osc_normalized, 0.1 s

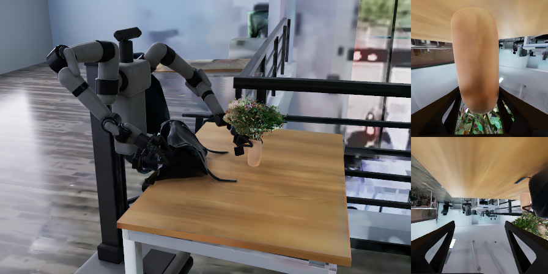R 319 -304 195, 81 22 -54, -27 96 0, 89. L 560 88 142, 83 -52 -19, 52 85 -1, 57. Camera 971 -1646 817, -33 88 -34, 94 35 0

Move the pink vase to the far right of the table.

[0.000, 0.000, 0.000, 0.000, 0.000, 0.000, -1.00, -0.002, -0.084, -0.014, 0.003, 0.005, -0.022, 0.63]
